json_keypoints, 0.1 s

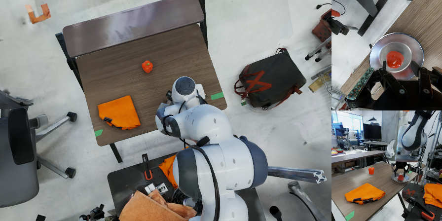R 541 -68 34, 1 -1 -100, 72 69 1, 64. Camera 293 68 1334, 18 -5 -98, -26 -97 0
{"arm": {"points": [539.1, -67.2, 154.2, 510.4, -96.9, 34.0, 570.9, -39.0, 34.4]}}

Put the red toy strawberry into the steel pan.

{"arm": {"points": [532.6, -66.5, 216.8, 493.1, -104.3, 97.0, 571.5, -29.4, 96.6]}}
